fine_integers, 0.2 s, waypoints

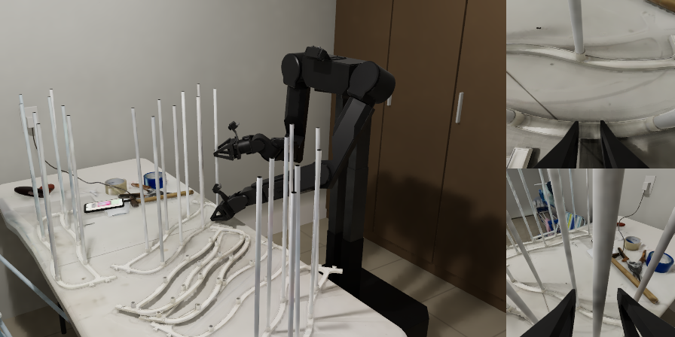R 388 -225 269, 79 -56 -24, -57 -82 2, 42. L 437 -176 21, 50 -61 -62, -77 -64 1, 22. Camera 1376 1486 921, -53 -78 -34, -83 56 0
38843,-22504,26909,21117,-6408,16456,4197,43669,-17639,2074,22856,-10736,11085,2214

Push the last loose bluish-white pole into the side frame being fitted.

36433,-20825,26964,21291,-6468,16414,4204,43647,-18527,4501,22607,-10725,11275,2308
